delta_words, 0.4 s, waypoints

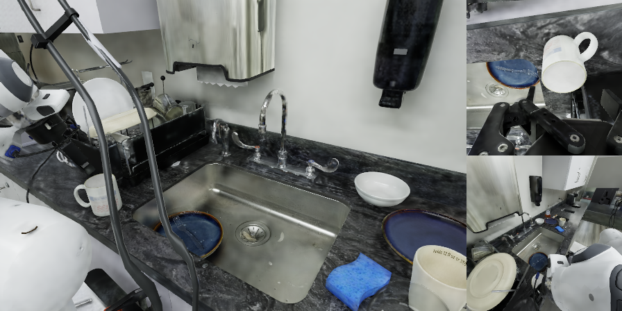R -406 349 647, 28 92 27, -71 1 70, 88. Camera 502, -2 46 89, 100 4 0

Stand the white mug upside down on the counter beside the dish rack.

done
